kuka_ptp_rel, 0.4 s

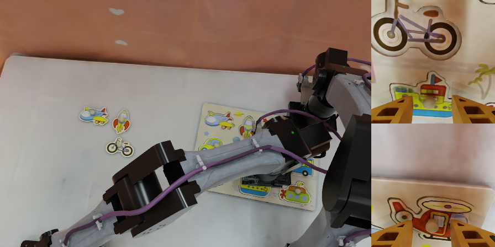R joints -9 112 73 -51 0 -8, 340 -282 25, -1 1 -100, -1 -100 -1, 30. L joints -62 137 113 -66 1 -62, 213 -178 27, -1 0 -100, 0 -100 0, 31. Camera 24 -26 813, 37 3 -93, 8 -100 0

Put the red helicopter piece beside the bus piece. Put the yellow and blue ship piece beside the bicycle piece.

R: PTP_REL {A1 0.02, A2 -0.01, A3 -0.02, A4 0.07, A5 0.01, A6 -0.11}
R: GRIP(31.4)
L: PTP_REL {A1 -0.04, A2 0.14, A3 0.15, A4 -0.04, A5 0.00, A6 -0.04}
L: GRIP(31.2)
